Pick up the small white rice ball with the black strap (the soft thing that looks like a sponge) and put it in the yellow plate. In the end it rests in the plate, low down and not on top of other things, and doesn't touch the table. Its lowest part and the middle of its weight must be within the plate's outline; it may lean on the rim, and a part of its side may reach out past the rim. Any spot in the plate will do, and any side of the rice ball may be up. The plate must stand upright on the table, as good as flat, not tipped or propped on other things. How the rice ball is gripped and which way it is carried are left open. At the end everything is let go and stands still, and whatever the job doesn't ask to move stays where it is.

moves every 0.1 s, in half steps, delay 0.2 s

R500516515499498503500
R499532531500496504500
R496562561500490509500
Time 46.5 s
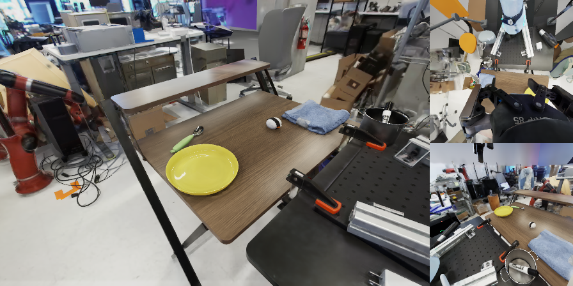C536 R552495349539592495433525430087e618407282

R499588586499486513500
R500614609498482516500
R501630620497480519500
R500638624497478519500
R498642623498478521500
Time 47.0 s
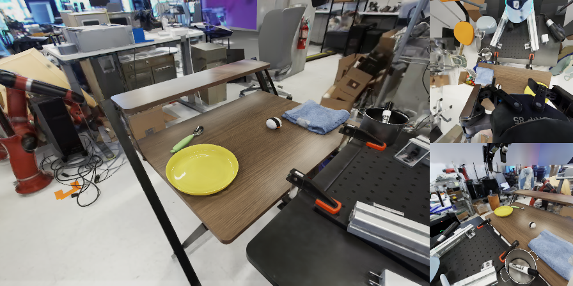C536 R551508360532595497436520426087e615408288

R496644620500478520500
R495646618500476520500
R496650614500476520500
R494652610500476520500
R493658604500476520500
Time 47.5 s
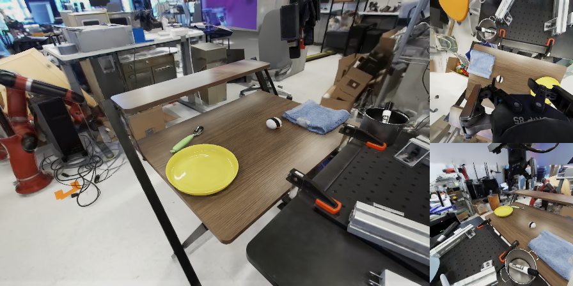C536 R550534382519598499444510418087e607411304

R489660599498478521500
R487654584497480519500
R485646575497482519500
R484624557498484516500
R484604542498486516500
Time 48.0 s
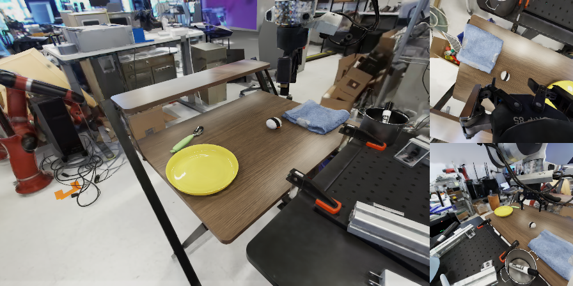C536 R551563397508600501455504411087e598421324

R483574530499490513500
R483550521499494512500
R484526518500496509500
R487508515501498506500
R488500512
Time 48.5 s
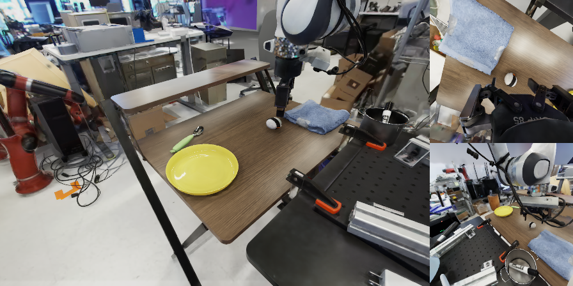C536 R551581402502600500461500408087e594431336

R490496511
R491496510
R491498510
R492498508
R496500506
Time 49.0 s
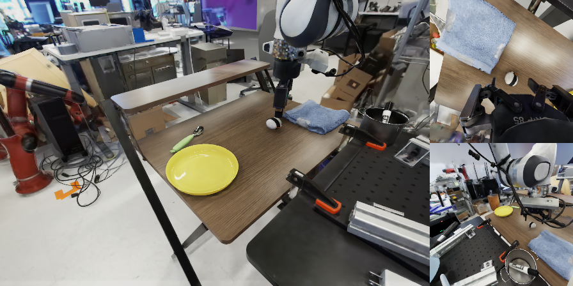C536 R550581403501600500462500408087e594432337

hold
hold
hold
hold
hold
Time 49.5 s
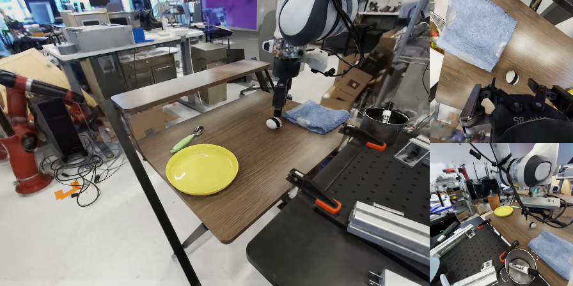C536 R549581404499600500462500408087e595433338

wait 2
R495508498
R489520496
R484534494
R482546495
R483548497
R487544499
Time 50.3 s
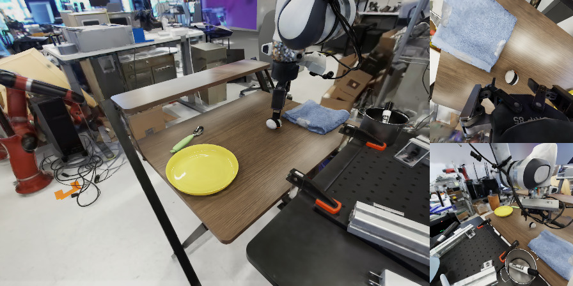C536 R548584403499600500462499407087e594434339

R492534501
R495524504
R498514505
R500506504
R502502504
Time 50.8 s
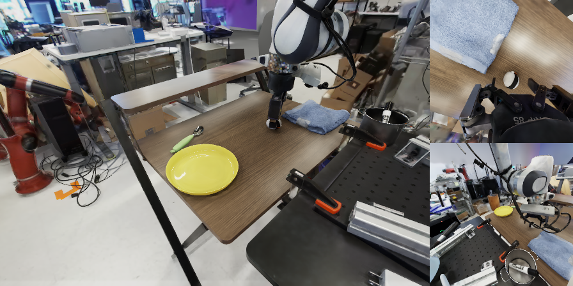C536 R546591402498600499463498407087e592439342

hold
hold
hold
R503500501503502497460
R503500501501502497460
R503500501501500497460
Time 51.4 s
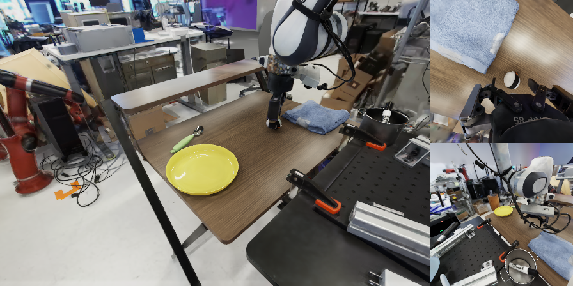C536 R546591403498600499462499407086e591439342

R503500501502500499460
R503500503500500500460
R503500501500500500460
R500500500500500500460
R500500500500500500461
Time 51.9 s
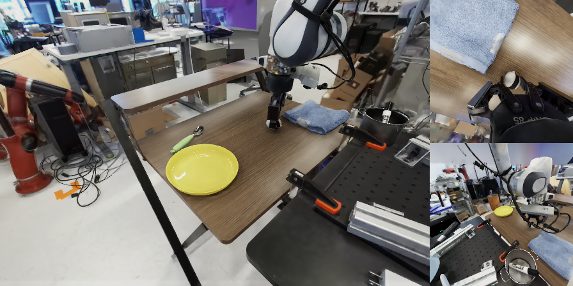C536 R546591403499600500462500408044e590439342

R500500500500500500468
R500500500500500500468
R500500500500500500468
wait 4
R498486496
R496472495
R481448482
R466428467
R444418437
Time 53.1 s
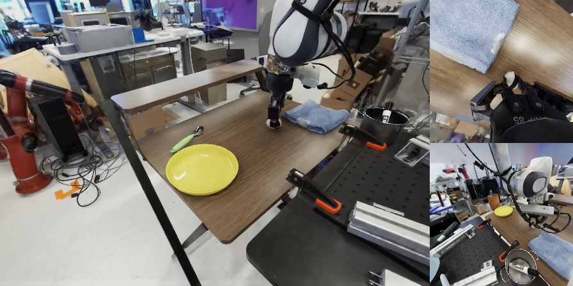C536 R546591403499600501462500408033e590439341

R431416413
R422426392
R420436384
R420452384
R424462387
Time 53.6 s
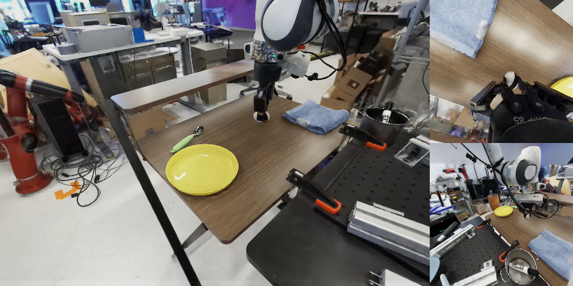C536 R532580395497600502462501408033e588433334

R424474392
R424480394
R423490394
R420496398
R415506402
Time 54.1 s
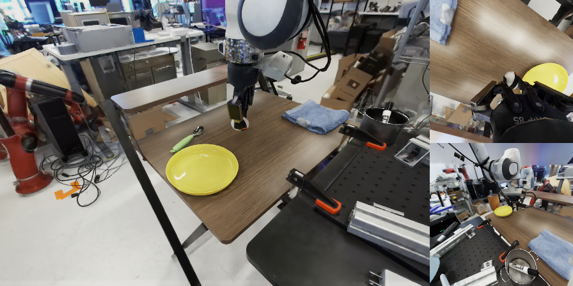C536 R513576376497600501462500408033e582430326

R413518407
R418534418
R427546429
R444554448
R458558464
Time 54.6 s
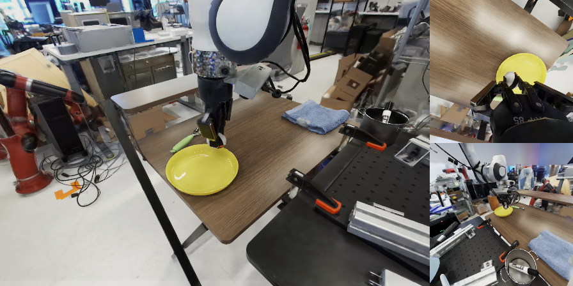C536 R497577357497600501462500408033e575433320

R472552482
R482546493
R487534501
R491524504
R493514503
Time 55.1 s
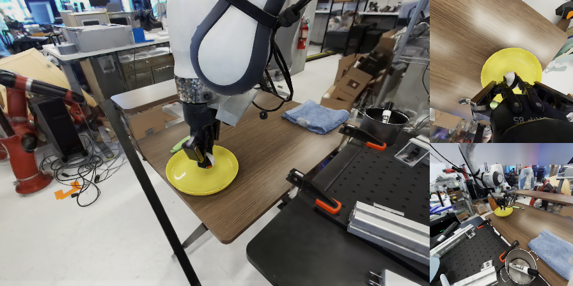C536 R491587351499600500462500408033e568439320

R494506501
R496502500
R496500500
hold
hold
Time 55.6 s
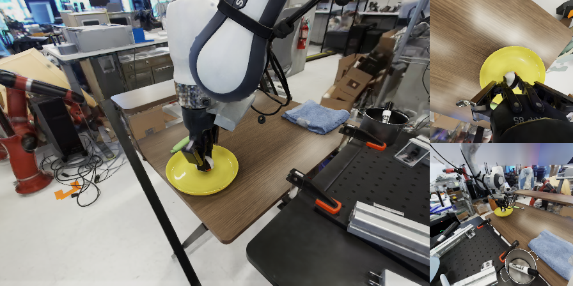C536 R490589351499600500461500408033e566441321

hold
hold
R500500500500500500540
R500500500500500500540
R500498500500500500540
R500498500500500500540
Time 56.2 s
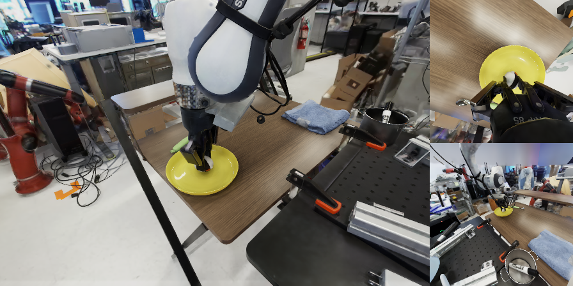C536 R490589351499600500462500408037e566441321

R500480500500500500538
R500462500500500500529
R502428499498500501521
R505396496497500499513
R512378492
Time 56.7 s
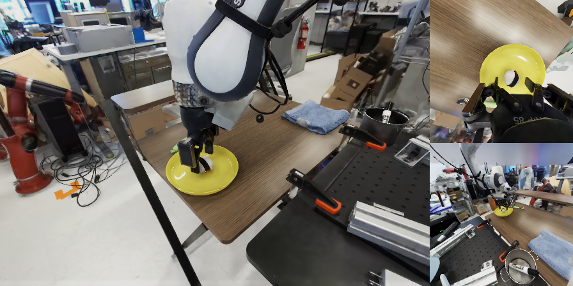C536 R489587352498600501462500408079e567440320

R518370487
R523388483494500496500
R529410481494498496500
R530444478494498496500
R530468478494496496500
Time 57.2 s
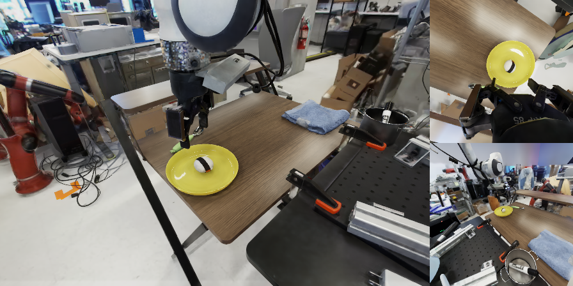C536 R486569354498600503461502408087e572432317

R528484479492496497500
R527490482492498497500
R525490482492498497500
R523490483493498499500
R520488487495498498500
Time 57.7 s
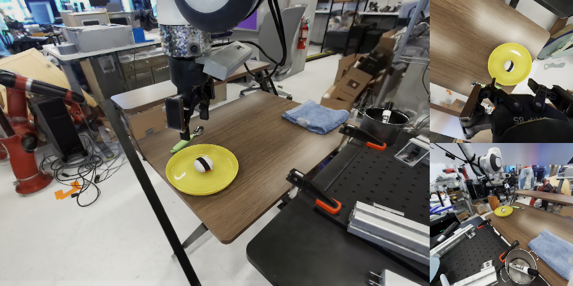C536 R487565353498600503461502408087e575429315

R515488489
R508492494
R503496497
hold
R498504501
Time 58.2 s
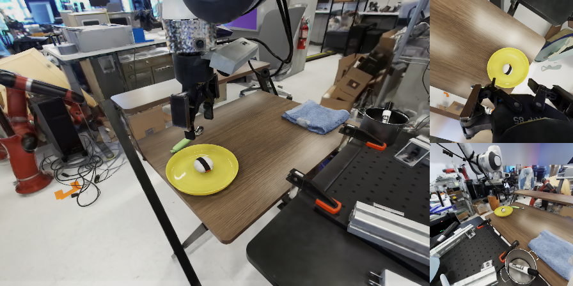C536 R490564351499600500462500408087e577428315

R496504502
R495504502
R495504502
R495504502
R495504502
R495504502
R495504502
R495504502
R495504502
R495502504
R495502504
R497500503
R497500503
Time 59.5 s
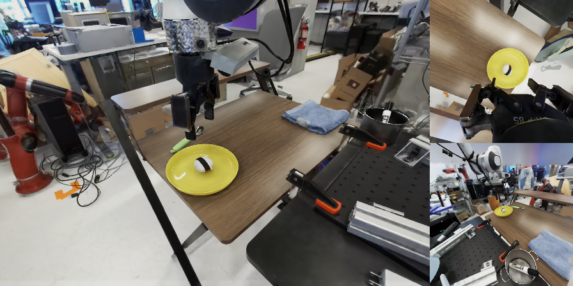C536 R490564351500600500462500408087e577428315

hold
hold
hold
hold
hold
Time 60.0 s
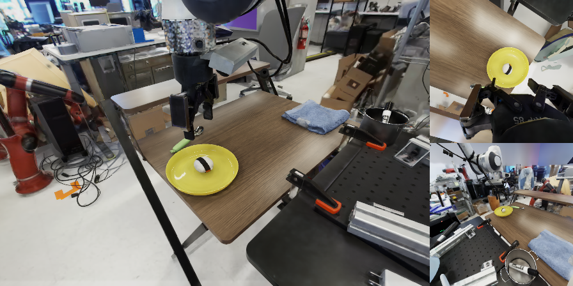C536 R490564351499600500462500408087e577428315

hold
hold
hold
hold
hold
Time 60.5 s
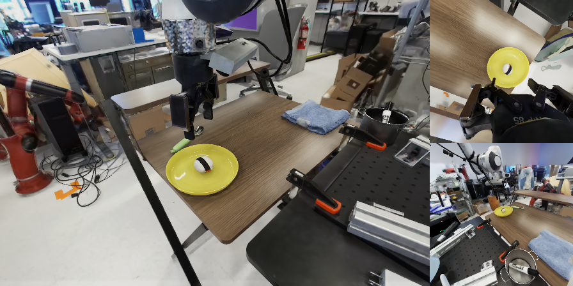C536 R490564351499600500462500408087e577428315

hold
hold
hold
hold
hold
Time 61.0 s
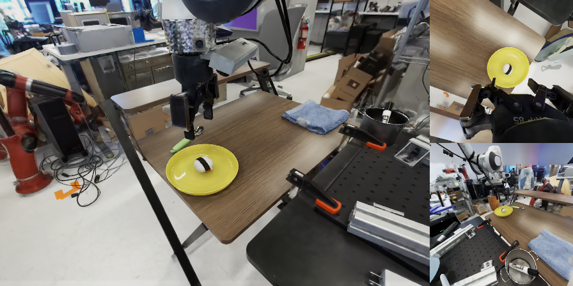C536 R490564351499600500462500408087e577428315

done
